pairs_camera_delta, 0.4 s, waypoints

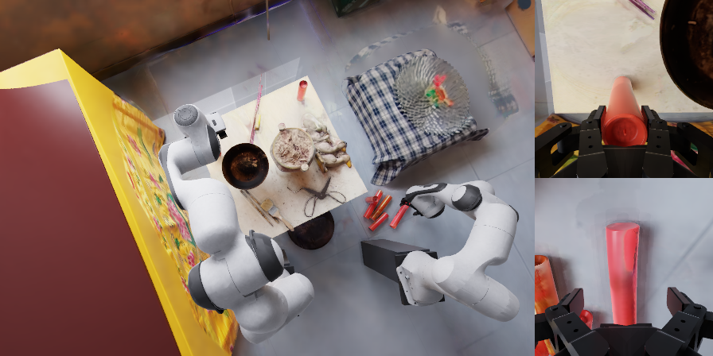R 835 186 1716, -16 36 92, 81 58 -9, 85. L -227 -134 1134, 0 13 99, 43 89 -12, 36. Camera 1285, -1 -12 -99

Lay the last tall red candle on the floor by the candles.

R: position x=+1 y=-51 z=-115 rotation rx=-4.2 ry=-3.7 rz=+1.5 | L: position x=-2 y=-16 z=-122 rotation rx=+2.2 ry=+3.6 rz=-1.0 grip=-36
